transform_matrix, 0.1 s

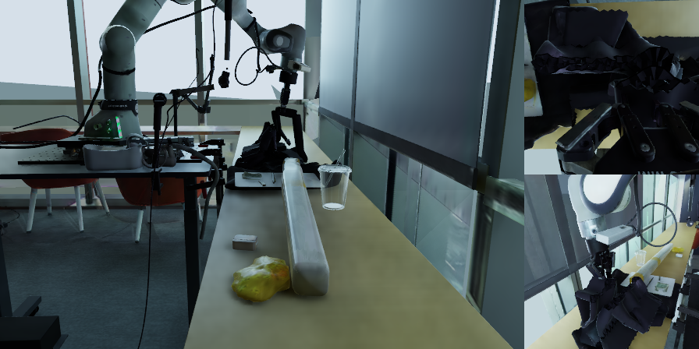R 595 253 238, -17 0 -99, -1 100 0, 30. Camera 512 -1566 365, 0 98 -22, 100 0 0
matrix: -0.985 -0.007 -0.170 0.595 -0.006 1.000 -0.005 0.253 0.170 -0.004 -0.985 0.238; gripper: 0.030

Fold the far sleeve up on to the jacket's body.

matrix: -0.985 -0.013 -0.173 0.597 -0.012 1.000 -0.008 0.253 0.173 -0.006 -0.985 0.237; gripper: 0.000
